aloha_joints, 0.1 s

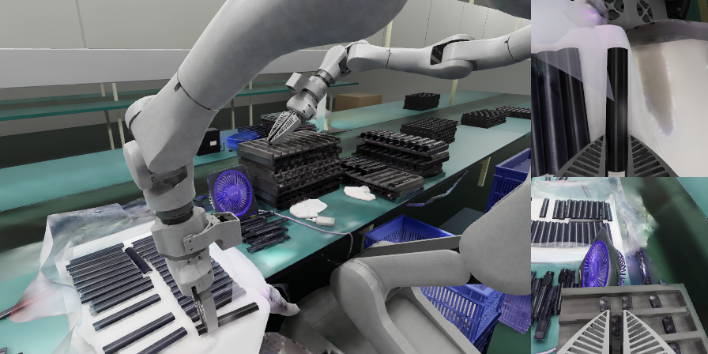R joints -17 -18 -62 -59 19 -27 58, 668 108 228, 17 69 -70, 98 -12 12, 10. L joints -25 79 159 -67 -11 -31 -45, 336 560 16, -2 -15 -99, -99 14 0, 19. Camera -94 782 490, 71 -60 -36, -64 -77 0
[-0.440, 1.379, 2.768, -1.163, -0.189, -0.539, -0.793, 0.16, -0.304, -0.315, -1.077, -1.025, 0.334, -0.475, 1.015, 0.09]

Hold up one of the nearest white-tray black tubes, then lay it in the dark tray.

[-0.440, 1.379, 2.768, -1.163, -0.189, -0.539, -0.793, 0.11, -0.375, -0.434, -1.011, -1.291, 0.377, -0.637, 0.901, 0.05]
